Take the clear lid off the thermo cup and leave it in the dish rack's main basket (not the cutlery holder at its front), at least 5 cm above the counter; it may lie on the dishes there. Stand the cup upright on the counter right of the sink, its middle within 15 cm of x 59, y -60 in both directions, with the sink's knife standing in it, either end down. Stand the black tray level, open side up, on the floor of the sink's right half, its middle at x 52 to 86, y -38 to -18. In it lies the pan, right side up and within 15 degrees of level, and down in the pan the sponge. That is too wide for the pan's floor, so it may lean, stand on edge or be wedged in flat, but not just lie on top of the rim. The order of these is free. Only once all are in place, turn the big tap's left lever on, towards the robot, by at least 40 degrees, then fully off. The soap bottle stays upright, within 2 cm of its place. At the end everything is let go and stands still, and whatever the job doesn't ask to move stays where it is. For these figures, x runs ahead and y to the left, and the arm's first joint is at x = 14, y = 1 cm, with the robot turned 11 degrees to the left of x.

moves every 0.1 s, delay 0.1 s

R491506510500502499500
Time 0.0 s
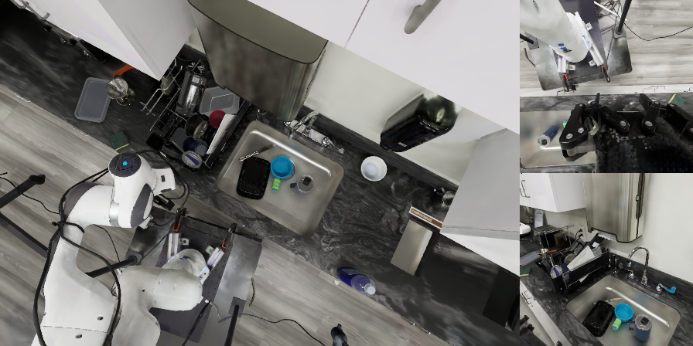C581 R407733261485597481414497551088e414634160

R483513521501504498500
R475519530501506498500
R468522536501507498500
R466522538500508498500
R465522539500508498500
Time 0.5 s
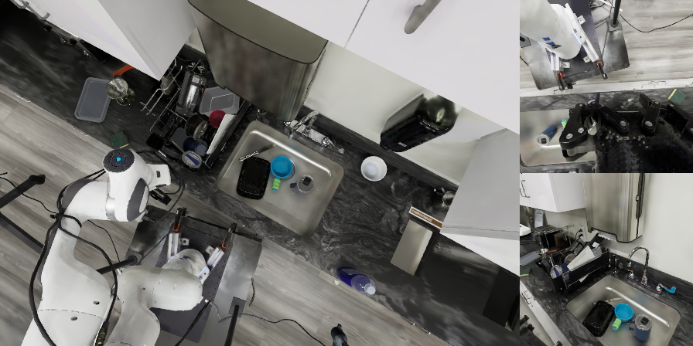C581 R402738268487598484416498555088e414632166

R465521540500508499500
R464522540500508499500
R464522539500508499500
R465522539500508499500
R467522540500508499500
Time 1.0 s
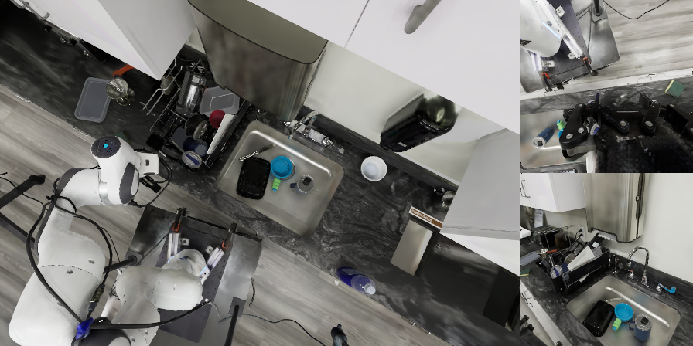C581 R390746282489598486422500562088e414627185

R469522540500508498500
R471523541500508497500
R471523542500508497500
R471523542500508497500
R470523542500508498500
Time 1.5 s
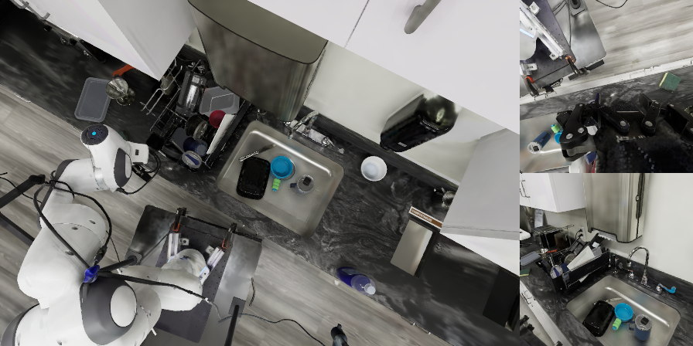C581 R380753293491599488427502568088e415627202

R470524541500508498500
R469524541500508499500
R467524540500508499500
R464524539500508500500
R463523537500508500500
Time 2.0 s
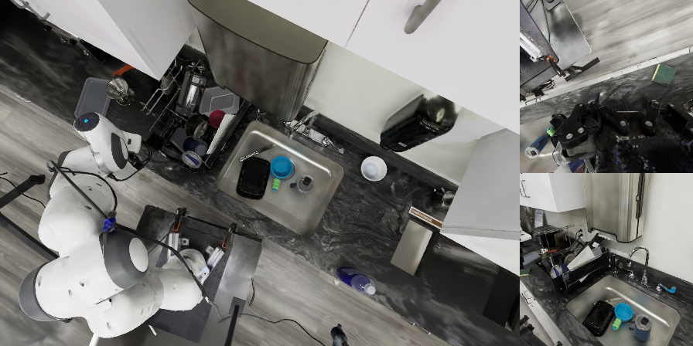C581 R369762308493599490434503575088e417632223

R462523536500508500500
R463523536500508500500
R463523536500508501500
R463523536500508501500
R462523536500508501500
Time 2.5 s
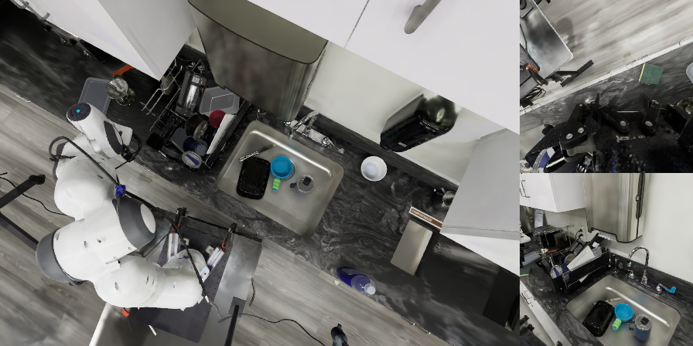C581 R355769318491599490441503581088e416641239

R462523535500508501500
R462523535500508502500
R462523534500508502500
R464522533500507502500
R473518526501506501500
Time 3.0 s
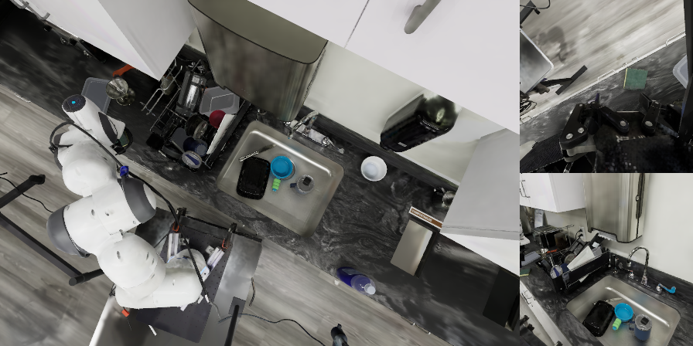C581 R342776328487599490448501585088e411650250

R477516523501505500500
R481513521501505500500
R483511519501504500500
R485510517501504499500
R488509515500504499500
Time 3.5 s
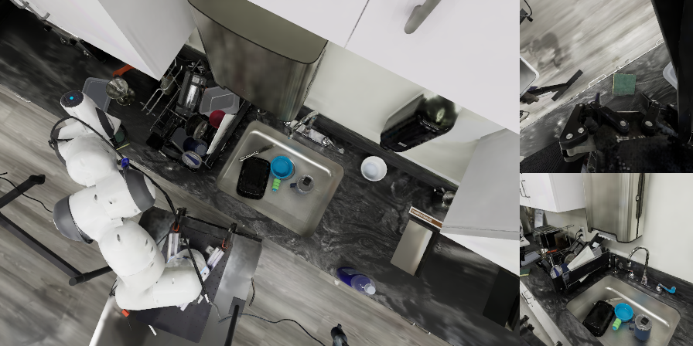C581 R334780334484598491452500588088e407658256

R490508512500503499500
R492507511
R493507509
R494506508500503498500
R495506507500503498500
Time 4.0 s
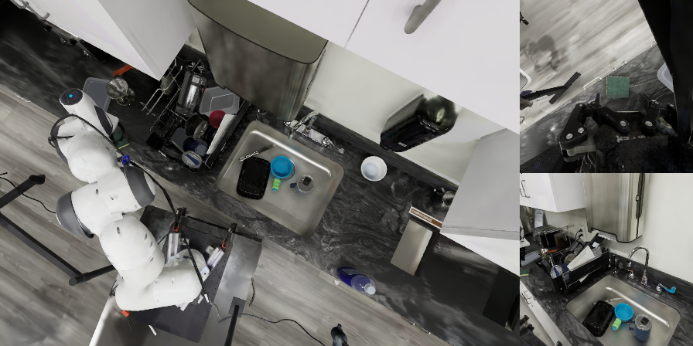C581 R330782337483598492454499589088e405661258

R497505505500502498500
R499504504
R501503503
R502502503500501497500
R503502502500501497500
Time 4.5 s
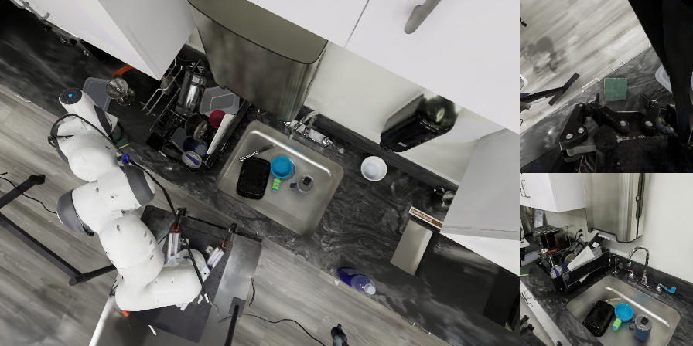C581 R329783339482598492455499589088e404663259

R503502502500501497500
R502501501
hold
hold
hold
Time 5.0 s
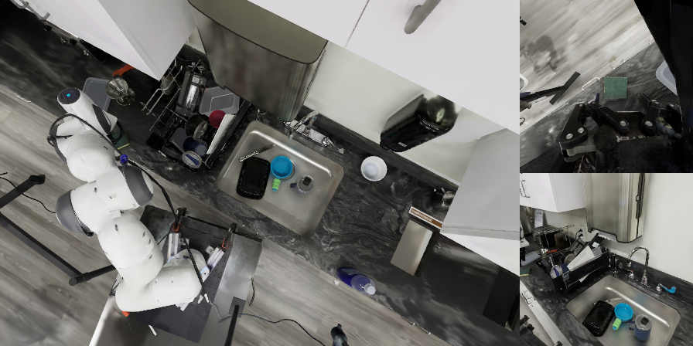C581 R329784339485599492455500590088e403664259

hold
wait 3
R496515497502500495500
R493528496504501490500
R489536495506501487500
R487537496505501490500
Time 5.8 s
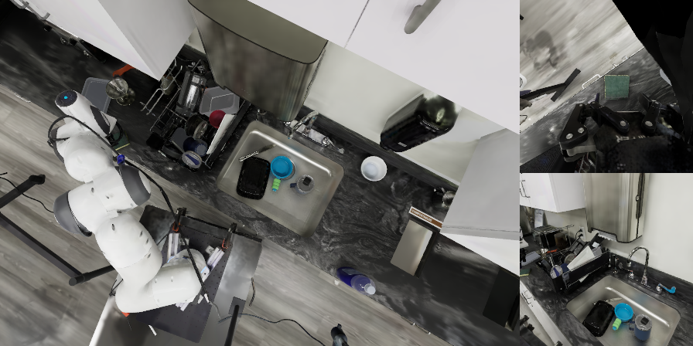C581 R330787338491599494456501590088e400665259

R489532499505500493500
R493526503504501496500
R497520507504501498500
R498516507
R497513506
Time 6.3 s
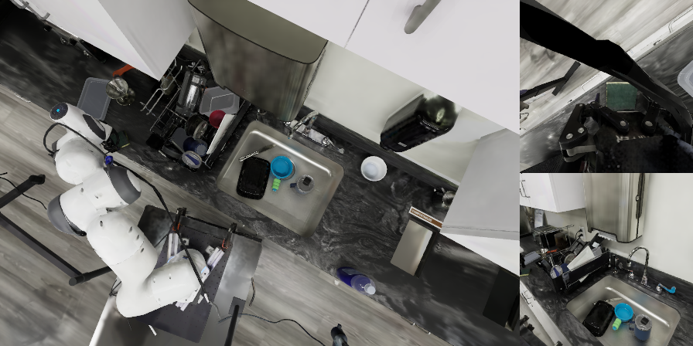C581 R327799336502600498457503590088e392671259

R497512505
R496511504
R496511503
R496512503
R496510503
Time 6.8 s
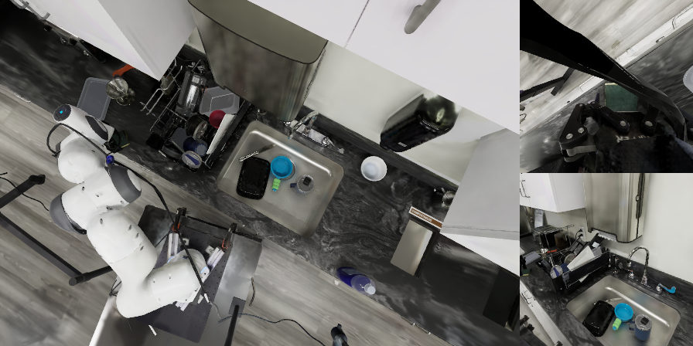C581 R327803337502600498457503590088e391673260

R496507503
R496504503
R496502503
R496501503
R497501502
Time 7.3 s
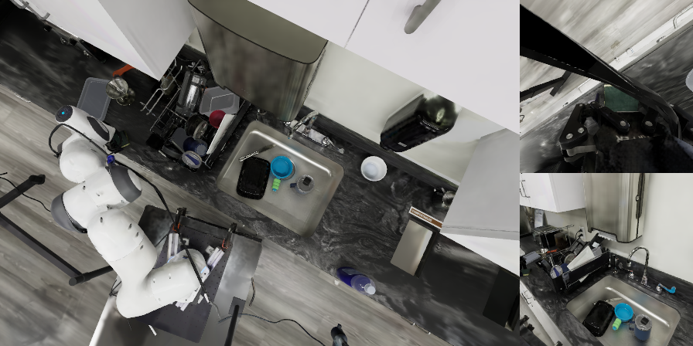C581 R327804337502600499457502590088e391675261

R499502500
hold
hold
hold
hold
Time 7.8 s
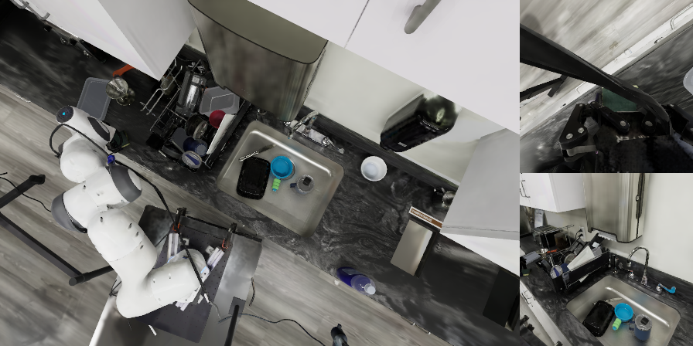C581 R326805338501600500457500590088e390675261

R501499498
R501499498
R501499498
R501499498
R501499498
R501499498499500500460
R501499499499500500460
R501499499500500500460
R501499499500500500460
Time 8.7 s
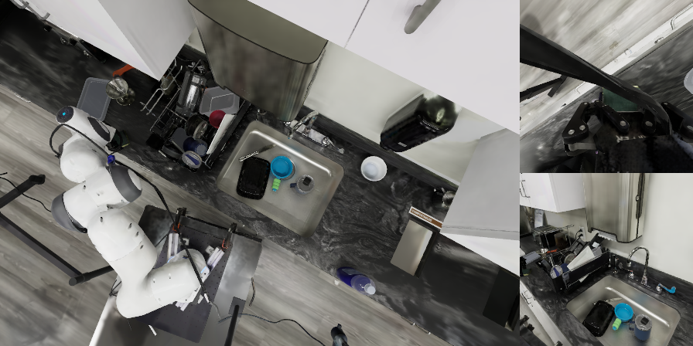C581 R326804338501600500457500590072e390675261

R501500498499500500460
R501501498499500500460
R501501498499500500460
R501501498499500500460
R501501498
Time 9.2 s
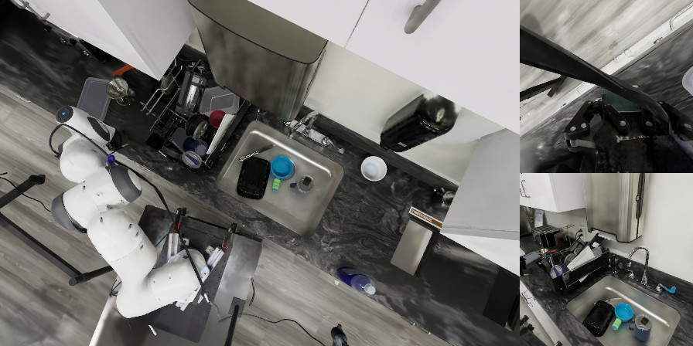C581 R326804338500600500457500590065e392674261

R501501498
R501501498
R501501498
R505483496498500503490
R508465494496500506490
R515448491494499510490
R520435490494499513490
R517446491496499510490
R512463492498499506490
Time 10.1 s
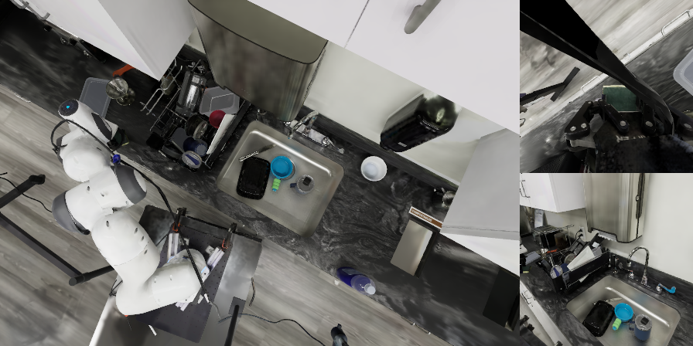C581 R330794337492600495458501591065e397668260

R504480492499498503490
R497490493
R494493496
R495493500
R497492503
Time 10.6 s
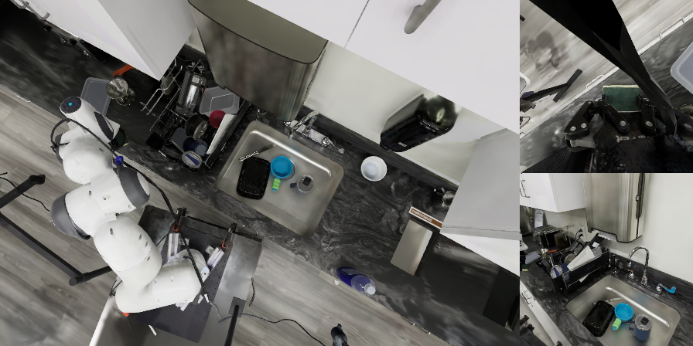C581 R332789334489599493457501590065e402662258

R498493504
R500495503
R500498502
hold
hold
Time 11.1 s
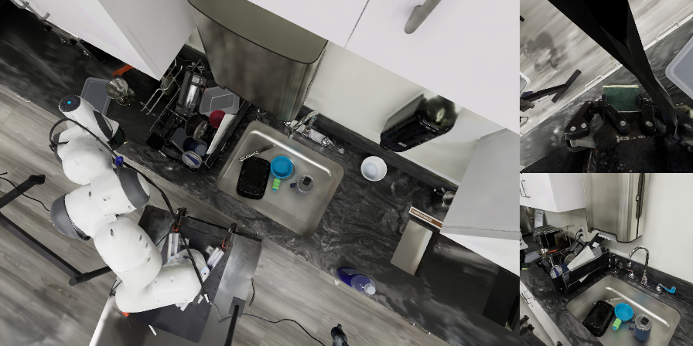C581 R332786335488599494456500590065e403660257

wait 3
R515485492499502499490
R531469484499504498490
R546453477498505497490
R556442472498506496490
R559437468499506495490
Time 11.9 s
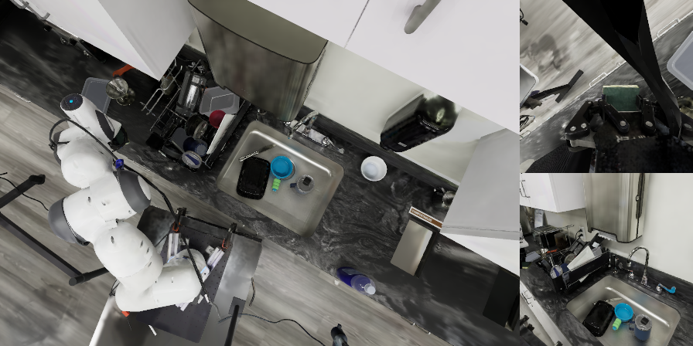C581 R340778332488599492461503592065e407653251

R559437465499506495490
R559441463499506495490
R558444463499506495490
R554454468500506496490
R550463472500506496490
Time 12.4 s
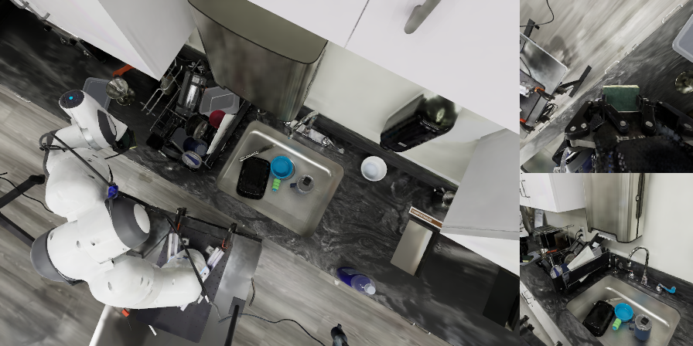C581 R361757322493599491468507595065e414638234

R546470475500507497490
R545477478501507497490
R546480480501508498490
R547482481502508498490
R548485482502509498490
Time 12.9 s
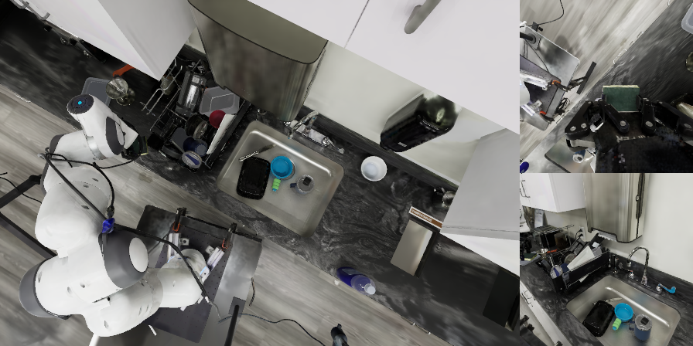C581 R378750314495599491478508597065e417630219

R548487482502509498490
R548489483502509499490
R535491488502507499490
R535492489503507499490
R536492489503508499490
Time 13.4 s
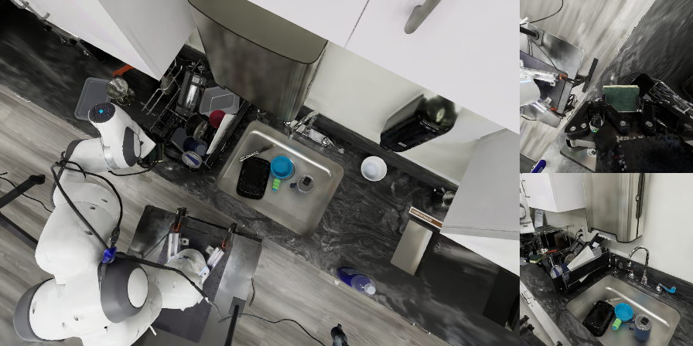C581 R394748307496600491489508599065e419628208

R541493488504509499490
R533493492504507499490
R535492493504508499490
R536492493505508499490
R541493492505509499490
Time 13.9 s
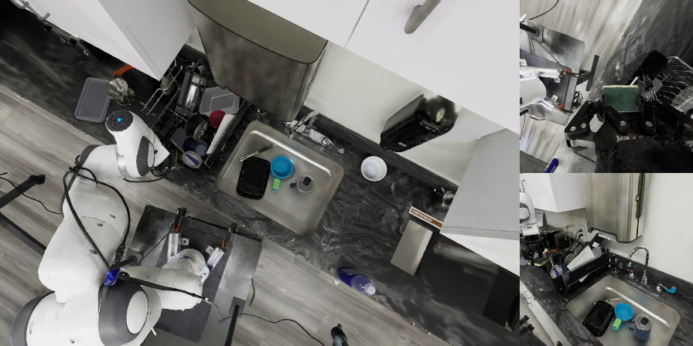C581 R408748302497600491499508600065e420627201

R534493495505507499490
R535493495505507499490
R537493494505508499490
R543493493505509498490
R535493496505507498490
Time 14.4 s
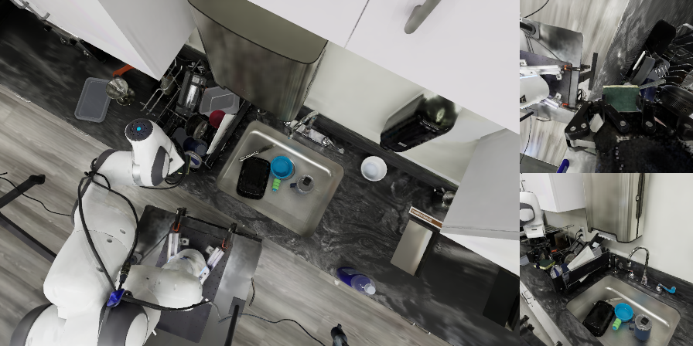C581 R422747297496600493511507599065e421626195

R537493496505507498490
R540494495505507497490
R546494494505508497490
R539494497504506497490
R540496497504506497490
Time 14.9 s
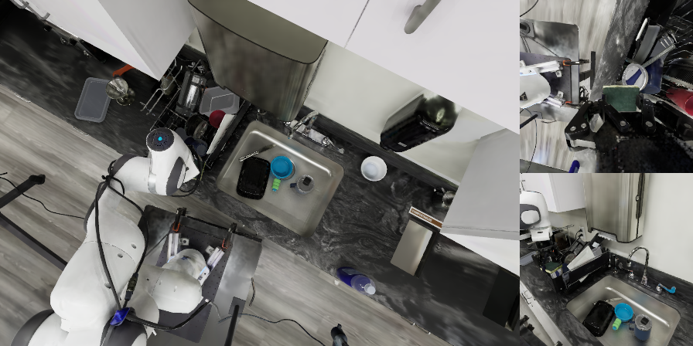C581 R434747293496600495521505598065e421626191

R543498498505507498490
R548501498506509498490
R552504499506510499490
R553507500507510500490
R550509502507510500490
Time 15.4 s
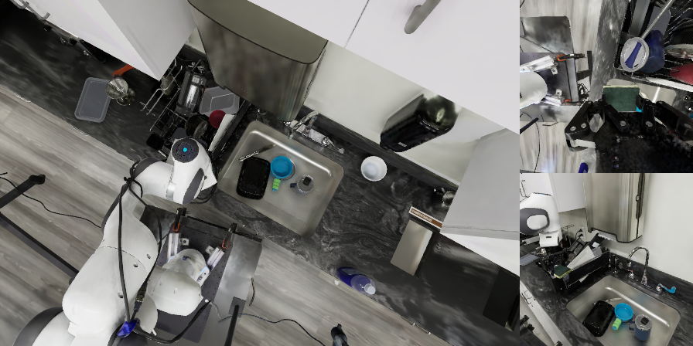C581 R449749289494600500533502594065e422626189

R548514505507511502490
R546518508507511504490
R546521511508512505490
R547525513508512505490
R547527515508512506490
